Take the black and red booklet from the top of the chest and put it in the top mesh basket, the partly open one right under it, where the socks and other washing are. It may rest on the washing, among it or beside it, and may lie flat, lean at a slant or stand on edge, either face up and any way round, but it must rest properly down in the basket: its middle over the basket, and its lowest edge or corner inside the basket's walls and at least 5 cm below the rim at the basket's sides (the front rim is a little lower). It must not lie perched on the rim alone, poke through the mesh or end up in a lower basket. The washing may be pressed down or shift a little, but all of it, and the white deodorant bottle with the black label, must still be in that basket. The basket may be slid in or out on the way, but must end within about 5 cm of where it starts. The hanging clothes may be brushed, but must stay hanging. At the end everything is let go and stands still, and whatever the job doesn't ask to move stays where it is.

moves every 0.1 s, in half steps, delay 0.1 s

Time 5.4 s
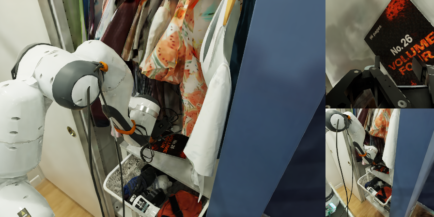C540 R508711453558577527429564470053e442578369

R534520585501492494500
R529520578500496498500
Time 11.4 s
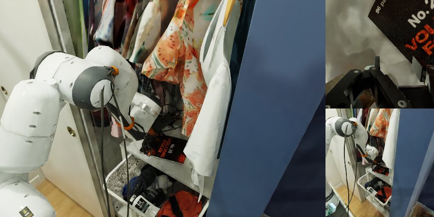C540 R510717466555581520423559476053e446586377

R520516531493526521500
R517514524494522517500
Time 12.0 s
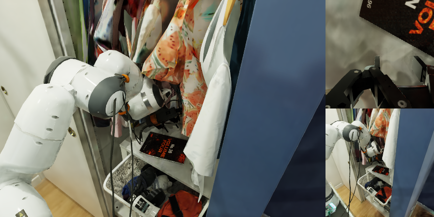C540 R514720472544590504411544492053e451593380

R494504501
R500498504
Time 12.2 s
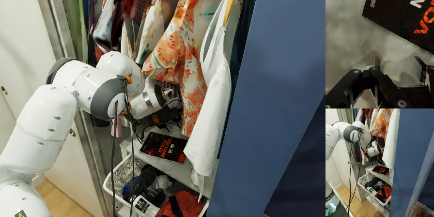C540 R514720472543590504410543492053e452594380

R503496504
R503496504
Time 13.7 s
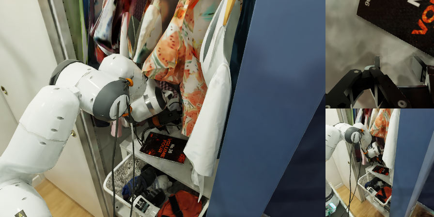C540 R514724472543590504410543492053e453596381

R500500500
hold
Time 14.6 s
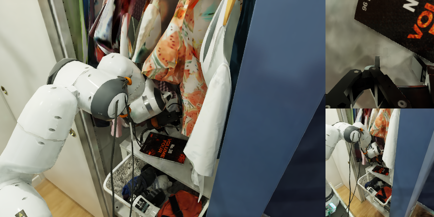C540 R512724470543590504410543492053e452594380

R480500463
R482500464
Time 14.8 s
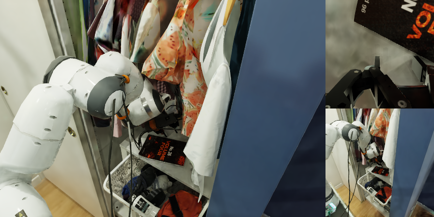C540 R510723466543590504410543492053e451591379

R482502464
R480502461
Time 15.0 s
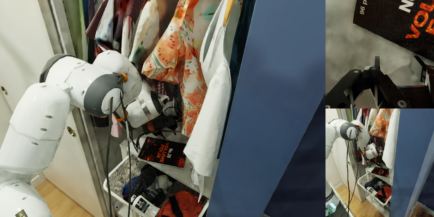C540 R509723463543590504410543492053e450589377

R480500463
R480500463
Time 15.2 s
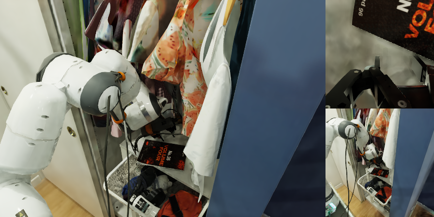C540 R507724459543590504410543492053e449587376

R482498464
R477478473
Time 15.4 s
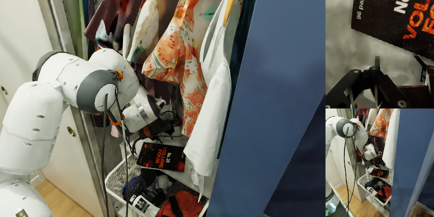C540 R505723456543590504410543492053e447585375

R472456481
R445458451499502488500
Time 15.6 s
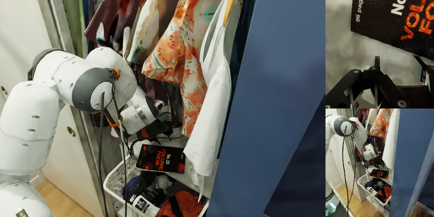C540 R503721453543590505410543492053e445582373

R420480410499504476500
R402498395501508462500
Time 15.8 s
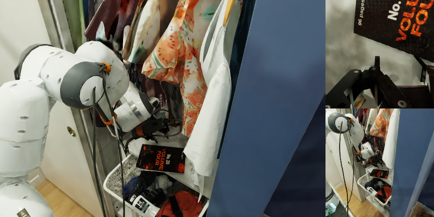C540 R497717448548588504413548493053e440577370

R414490409501508456500
R428486433502508450500
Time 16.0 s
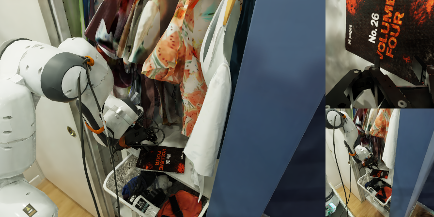C540 R487717437560580502420560495053e432572368

R431494439502510450500
R442502449500510448500
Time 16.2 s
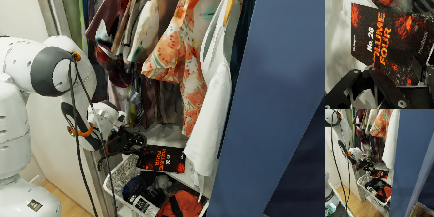C540 R479716430573568501432573498053e425571368

R441512453500510448500
R462532463501508458500
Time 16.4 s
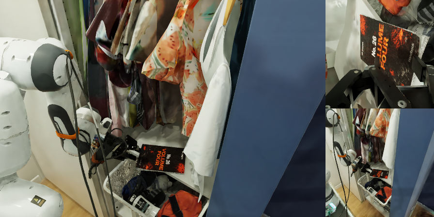C540 R473716424585553498447585500053e420573373

R483542478500506466500
R503536492500506480500
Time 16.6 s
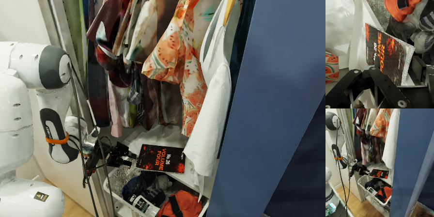C540 R469719420592540497460592501053e417579382

R502526496500504486500
R496508500501502494500
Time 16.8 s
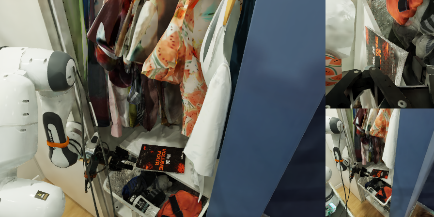C540 R469723420594534495466594502053e416585388

hold
hold
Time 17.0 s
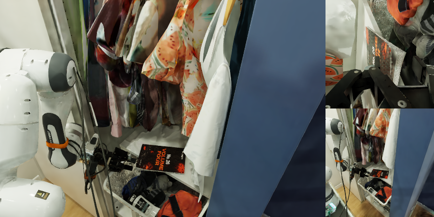C540 R469724420595532494468595502053e415587389

hold
hold
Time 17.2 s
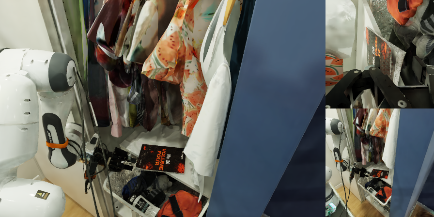C540 R469724420595532494468595502053e415587389

hold
hold
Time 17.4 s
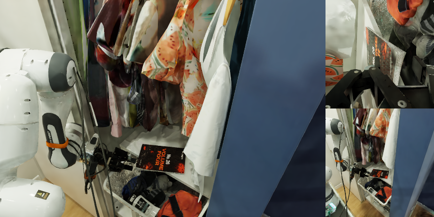C540 R469724419595532494468595502053e415587389

hold
hold
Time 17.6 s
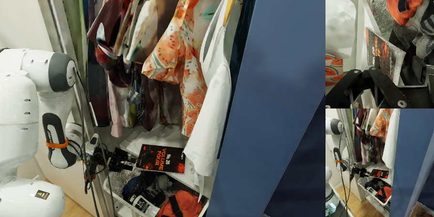C540 R469724419595532494468595502053e415587389

hold
hold
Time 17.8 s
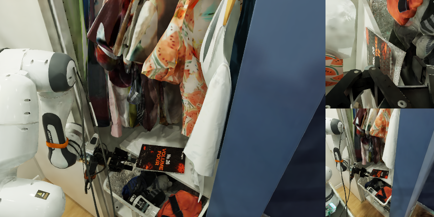C540 R469724419595532494468595502053e415587389

R518502500500502498500
R530504502500506498500
R534508504500506500500
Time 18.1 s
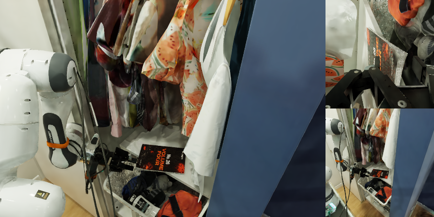C540 R471724419595531493469595503053e416587390

R518506504
R512504501500502500500
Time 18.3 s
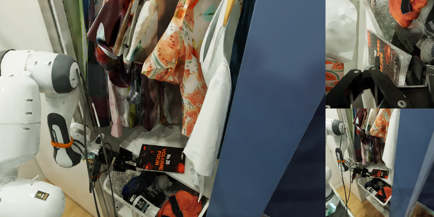C540 R474724420595531491469595503053e417588390

R514504502
R518504502500504500500
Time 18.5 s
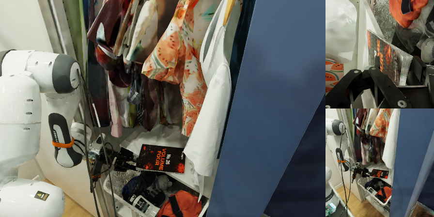C540 R475725420595531490469595503053e418588390

R516504502
R514504502
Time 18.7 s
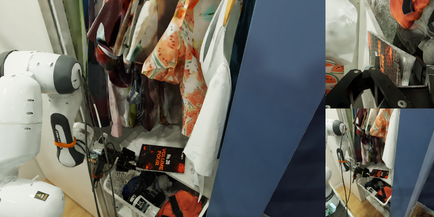C540 R477725420595530489470595503053e418589391

R514504502500502500500
R512504503
